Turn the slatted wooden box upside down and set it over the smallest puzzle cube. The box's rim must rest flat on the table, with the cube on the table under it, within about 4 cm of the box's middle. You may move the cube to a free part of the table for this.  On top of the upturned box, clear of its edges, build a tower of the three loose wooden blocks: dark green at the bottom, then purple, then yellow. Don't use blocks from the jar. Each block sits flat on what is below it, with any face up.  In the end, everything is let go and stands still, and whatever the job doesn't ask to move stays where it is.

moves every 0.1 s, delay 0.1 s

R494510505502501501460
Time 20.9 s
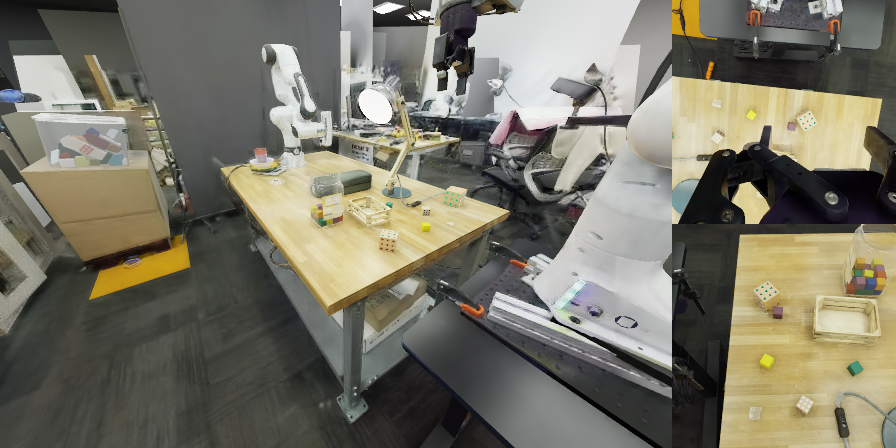C530 R570506411502597477422488439087e626430322

R489520510504502502460
R484529514505502502463
R484529514506502502473
R483527515506502503483
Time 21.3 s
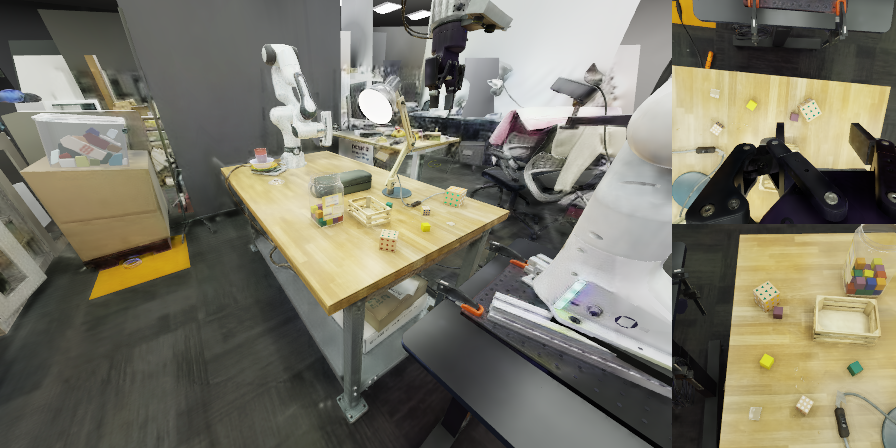C530 R566515416500599483421489440060e625430323

R490516508504501502493
R490517509503502501500
R487521512505502502500
R483532516506502503500
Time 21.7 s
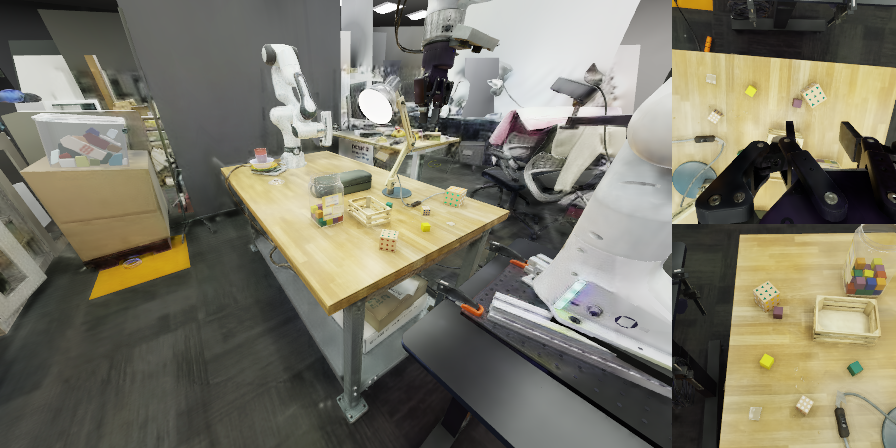C530 R561523420497599489420491441047e623430326

R488522510504502502500
R488517510504502502500
R486520512505502502500
R483531515506502502500
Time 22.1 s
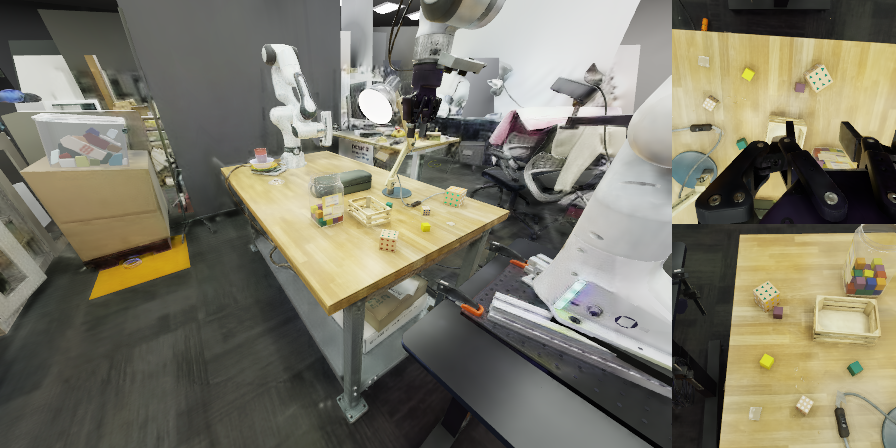C530 R554534426493600497418493443047e619429331

R488522510504501502500
R488517510504502502500
R487520512505502502500
R483531516506502502500
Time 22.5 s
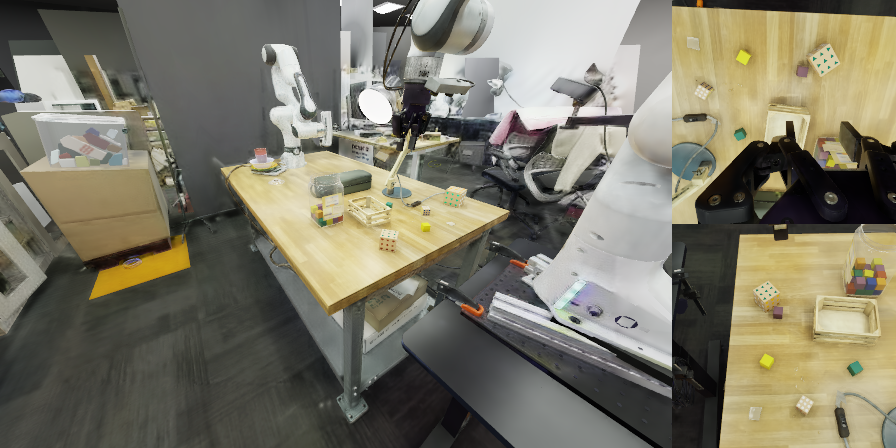C530 R550542430491600503417494444047e615429335

R488523511504502502500
R490517511504502502500
R487519512505502503500
R482531515506502502500
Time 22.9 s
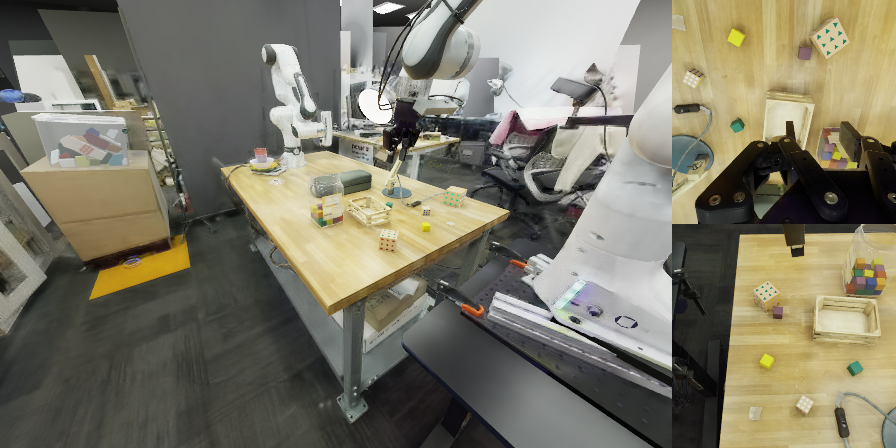C530 R544552435488599510416495446047e609430342

R488523511504501502500
R489517511505501502500
R487518513505502502500
R483531515506503502500
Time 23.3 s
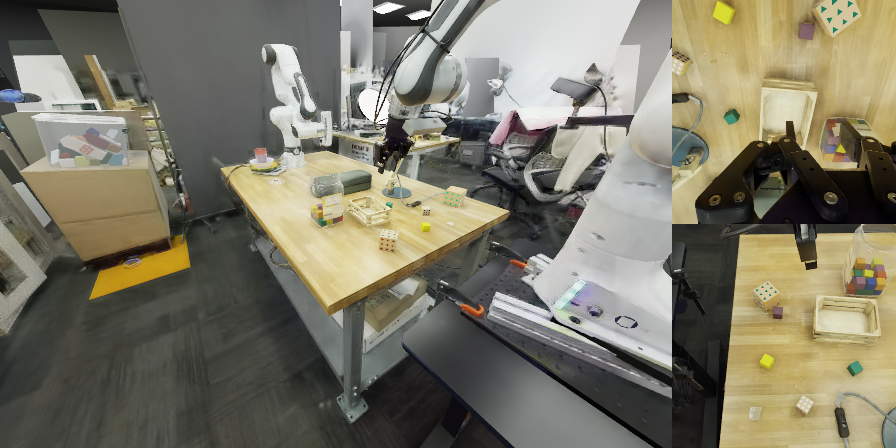C530 R539561440486598517415497448047e602433350

R487523512504502502500
R489517512505501502500
R487518513505502502500
R483530516506502502500
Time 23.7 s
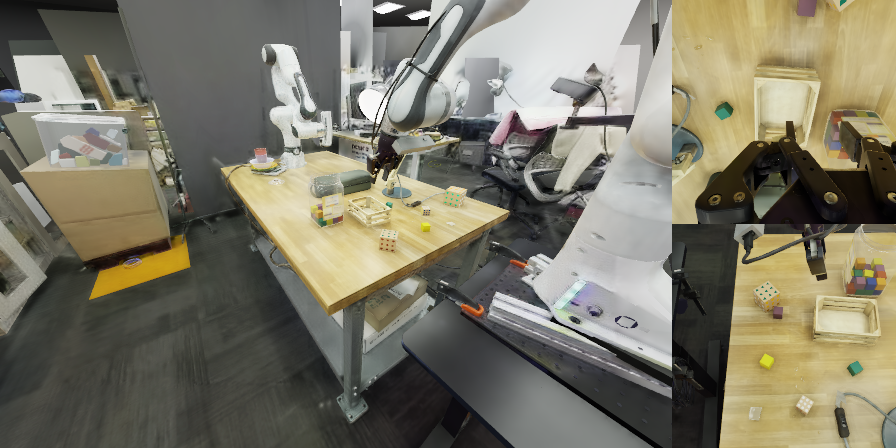C530 R534571445483596524413498450047e595437358

R488521512504501501500
R489515512504502502500
R489515512505502502500
R488522512505501501500
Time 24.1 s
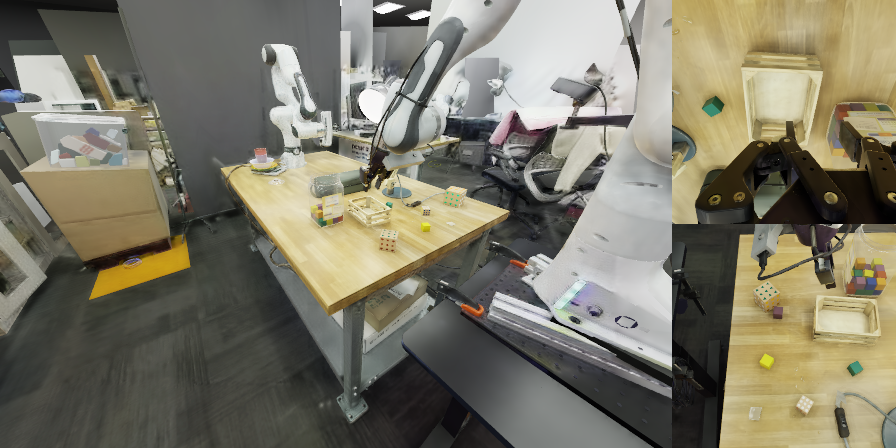C530 R528580449482594530412498452047e586443365

R490520511504501501500
R492509509503502501500
R494508508502501501500
R494509505502501501500
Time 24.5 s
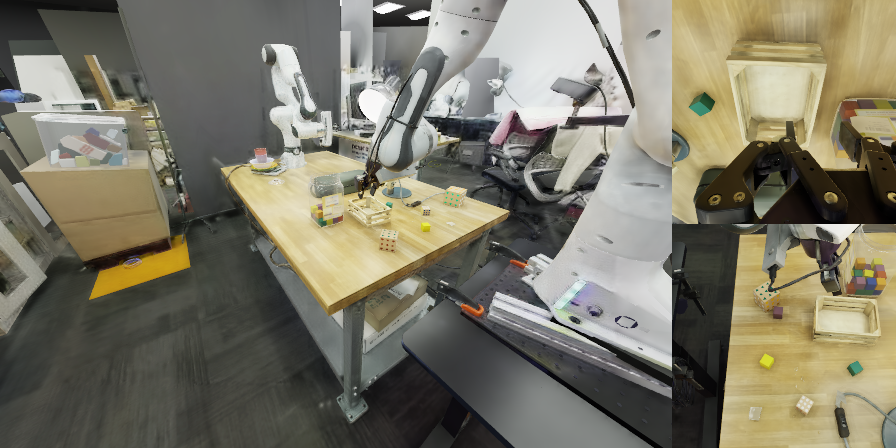C530 R524588453481592535412500453047e578449369

R495507506
R496505505502501501500
R495505504
R497506504
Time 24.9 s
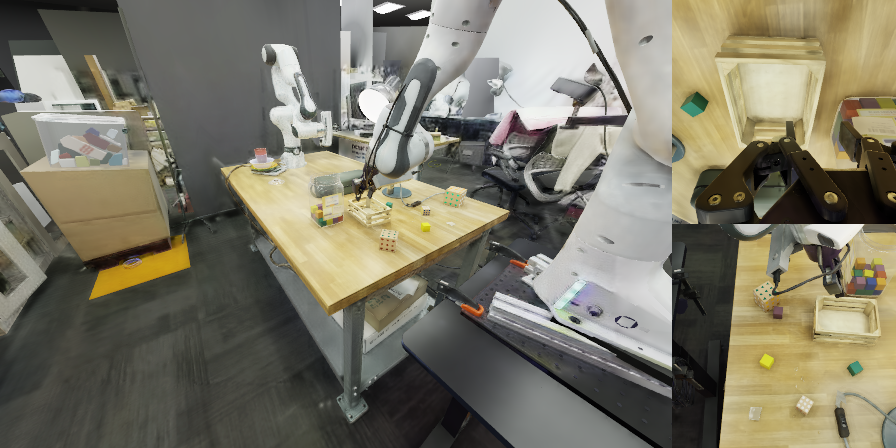C530 R523591454480591537411499454047e575452370

R497505505502500500500
R497503504
R498502501
hold
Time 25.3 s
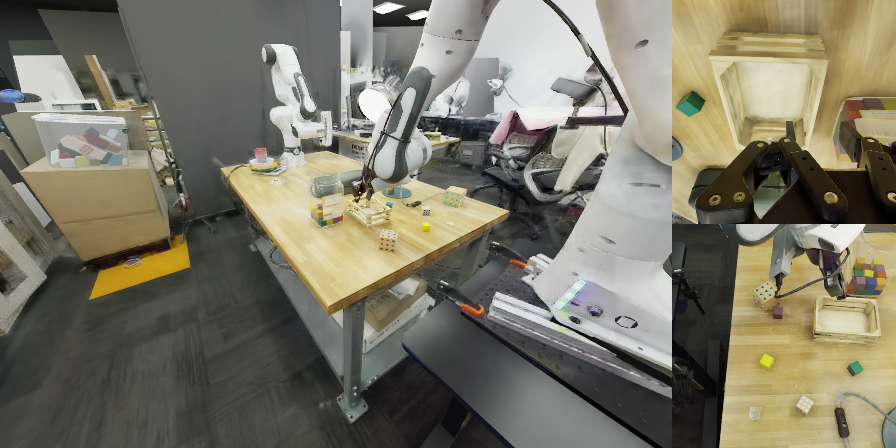C530 R522593455480590539411500454047e573454371

R500498503
hold
hold
hold
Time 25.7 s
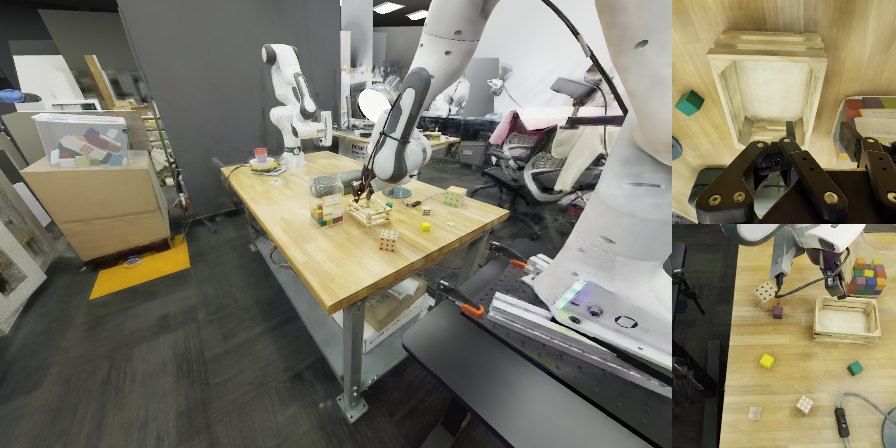C530 R521593456480590539411500454047e572455371

hold
R497510503500502501500
R495520505500503501500
R495518505
R495514506
R496509505
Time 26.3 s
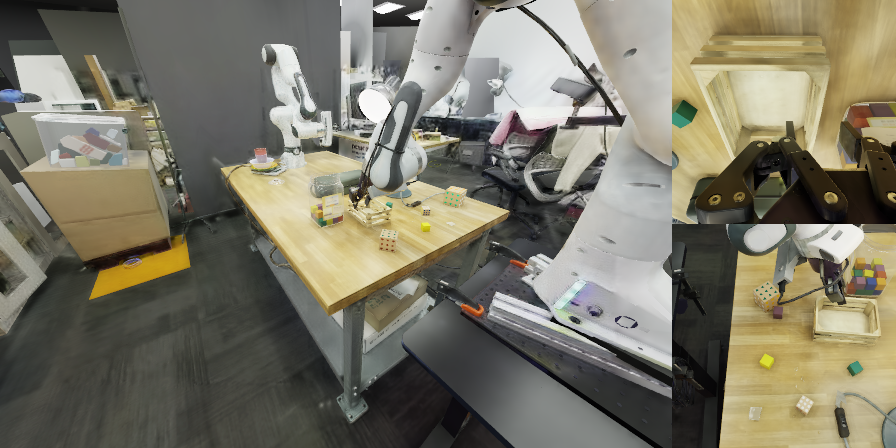C530 R520599457481590540410500457047e569460374

R496513505
R497513505500501500500
R498506503
R498504502
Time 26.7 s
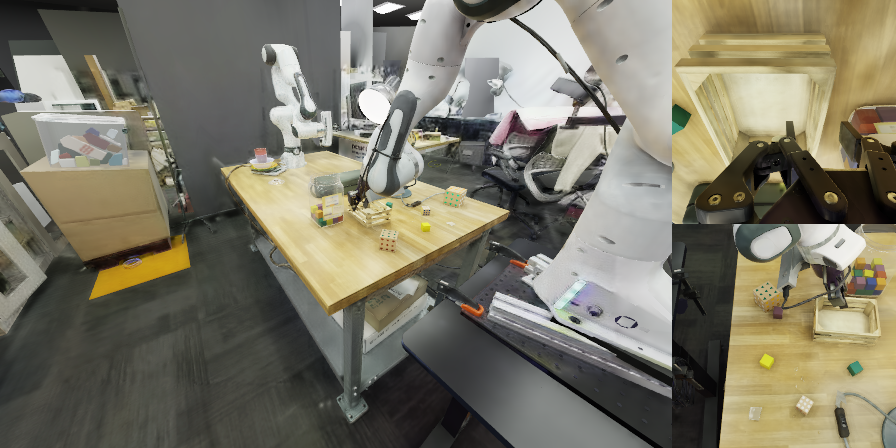C530 R519603459481590539410500457047e567463376

R498505502
R498508503
R498508504
R498507503
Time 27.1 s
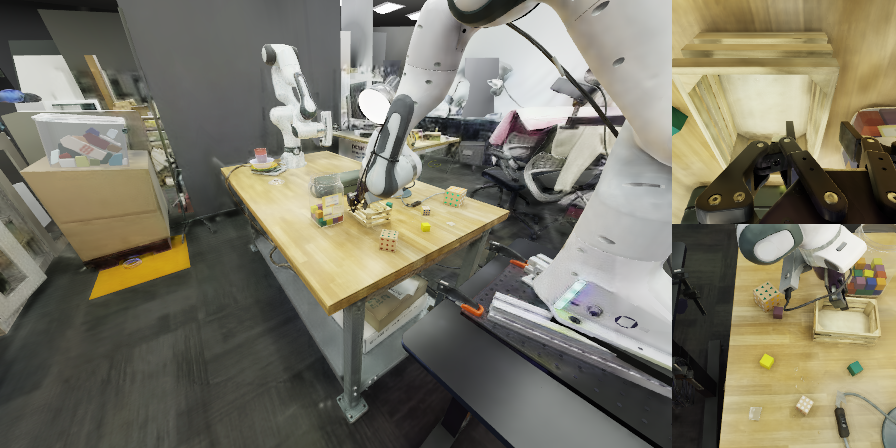C530 R519606460481590539409500458047e566465377

R498504502
R498502501
hold
hold
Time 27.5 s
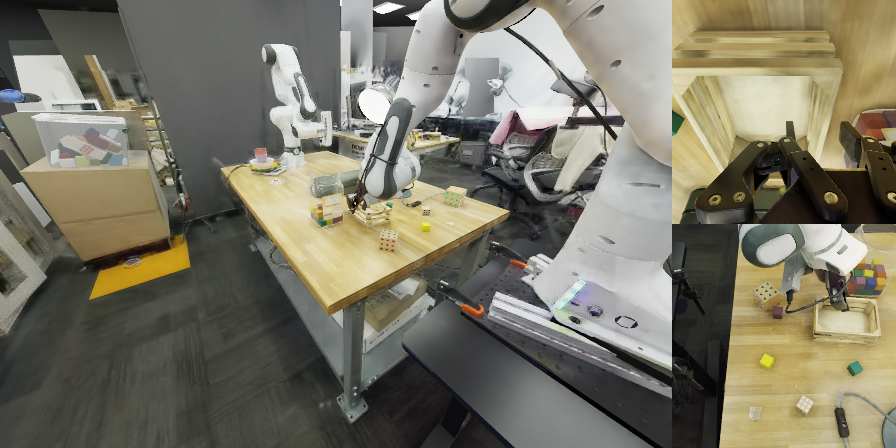C530 R518606461481590539409500457047e566466377

hold
hold
R500501500500500500460
R500501500500500500460
R500500500500500500460
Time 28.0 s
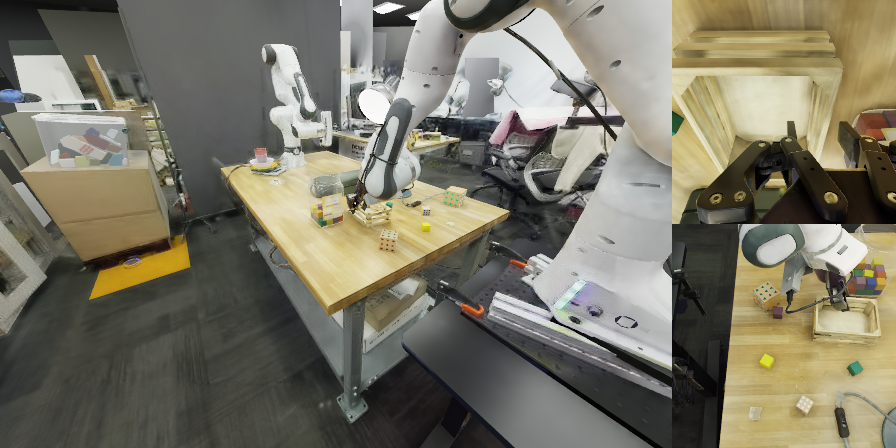C530 R518606461481590539409500458040e566466377

R500500500500500500465
R500500500500500500474
R500500500500500500485
R500500500500500500493
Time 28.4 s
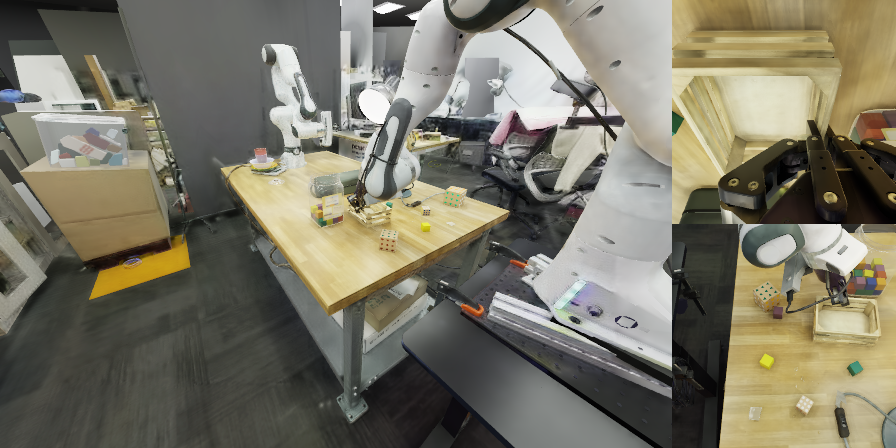C530 R518607461481590539409500458006e566466377

R500500500500500500493
R500500500500500500494
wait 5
R500501500
hold
R500500500
hold
hold
R500488500
R501476500499499499494
R506470496497494493494
R511473493495490487494
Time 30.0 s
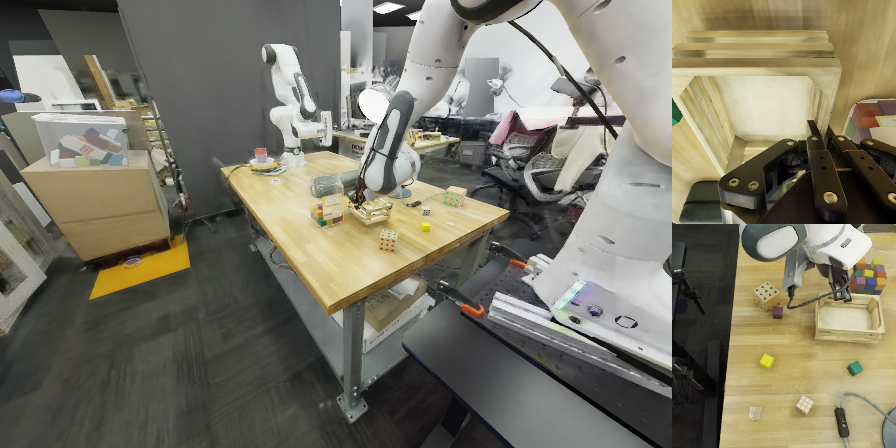C530 R519599460483591537411502454006e568462375

R512483493495490485494
R510489494495490484494
R510493495495489485494
R511492496495489485494
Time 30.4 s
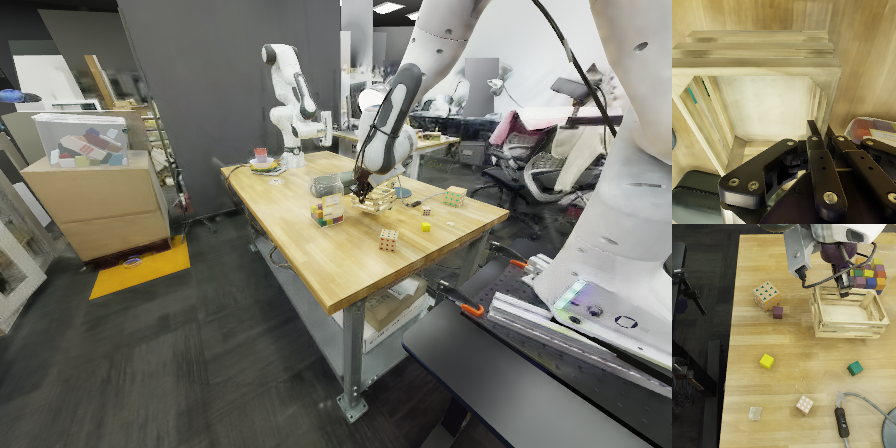C530 R523594458499596528422517439006e570455370

R512493496495490485494
R511494495495490485494
R509495495495489485494
R512496496495489485494
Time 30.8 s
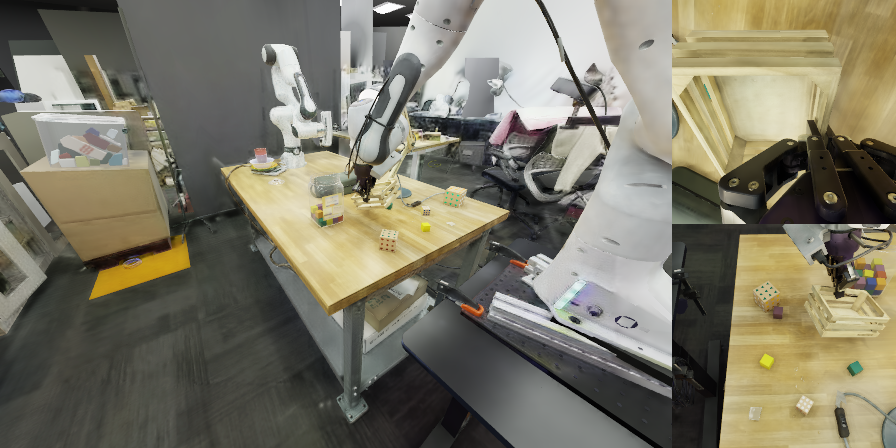C530 R527593455513597522436526427006e570455369

R511496497495490485494
R510496496495490485494
R510495496496489485494
R511495496496489485494
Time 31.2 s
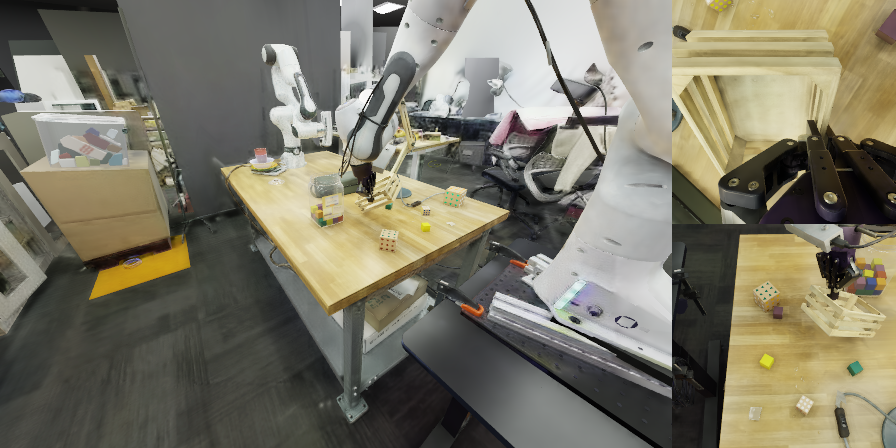C530 R531592453531593518456531416006e568456368

R512495496495489485494
R511495497495490484494
R510495497496490485494
R510496496496489485494
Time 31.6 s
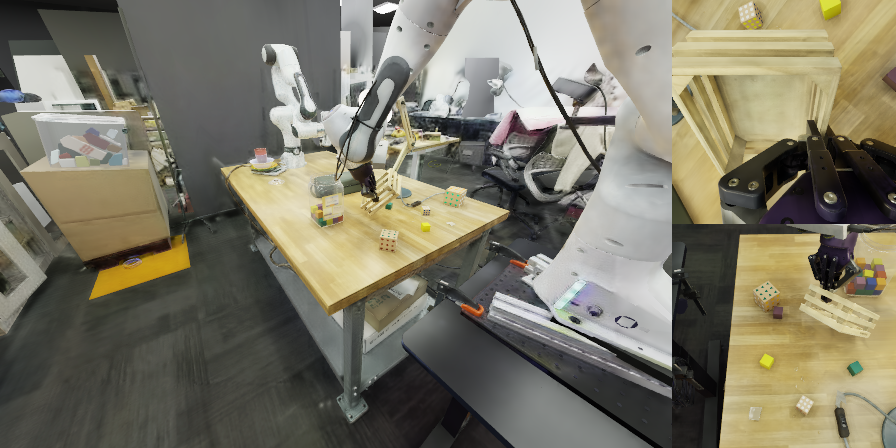C530 R536591451547586518477532408006e565459367

R511495496495489485494
R511494497495490485494
R509494497496490485494
R510495497496489485494
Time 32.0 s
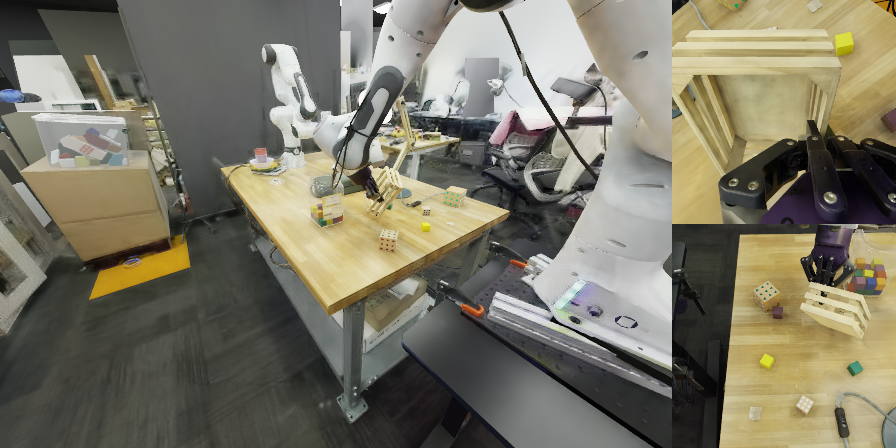C530 R540590449562576521500527404006e561462366

R510496497496489485494
R511495497496489485494
R510496497496489485494
R510497496496489485494
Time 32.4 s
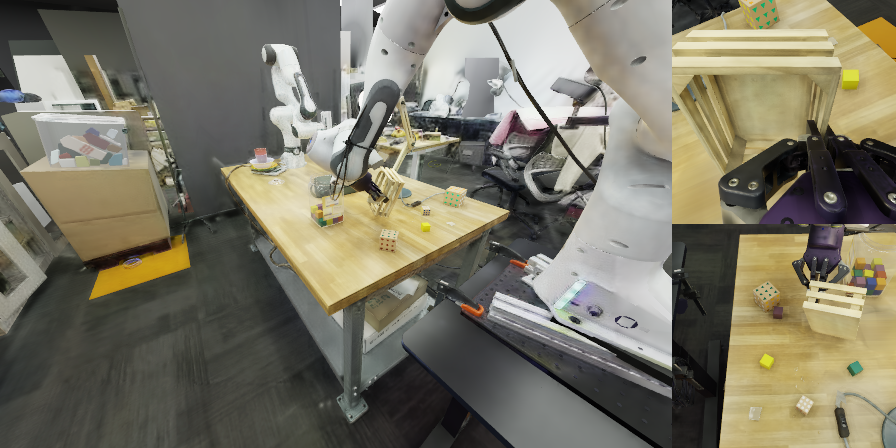C530 R544589447573563527521517404006e557466364

R510500497495489485494
R510501497495489485494
R507506498497492489494
R505509499499495493494
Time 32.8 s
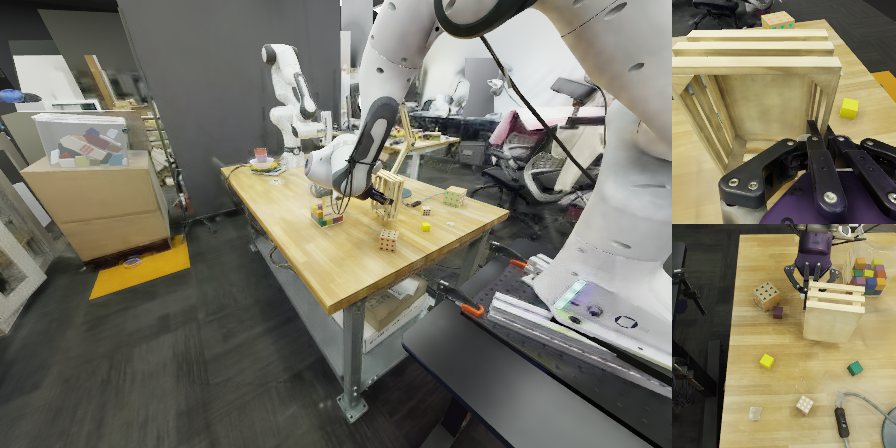C530 R548590445580549535539503408006e553470363

R504508501499497495494
R502504502500498497494
R500503501
R500503501
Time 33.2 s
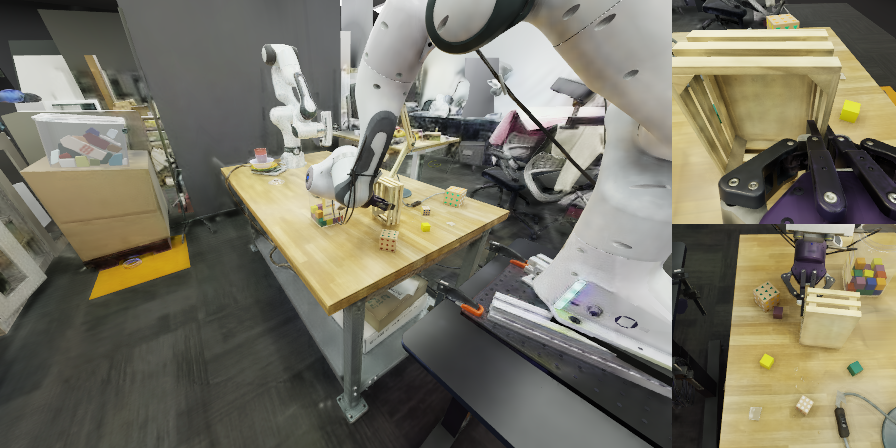C530 R549595445581545538542499409006e550474363

R500504502
R500505502
R500505502
R500504501
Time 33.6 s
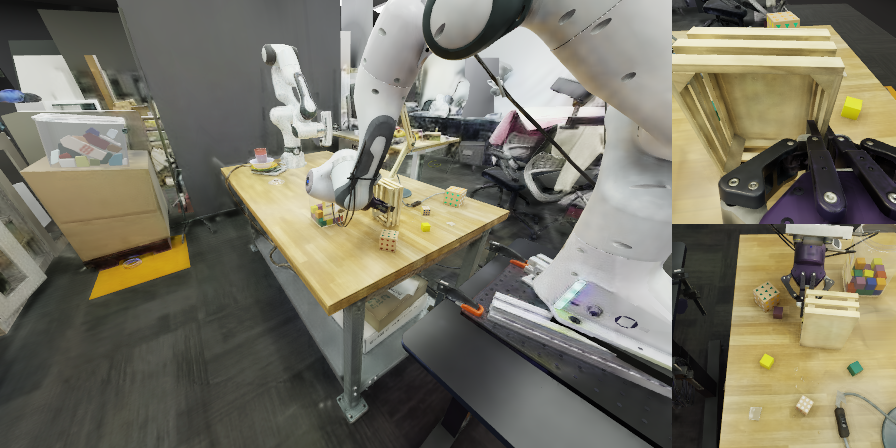C530 R549597445581544538543500410006e550475363

R501503501
R501503501
R501503501
R501503501
R501503501
R501503501
R501503501
R501503501
R501503501
R501503501
R501502501
R501502501
R501502501
R501501501500500500540
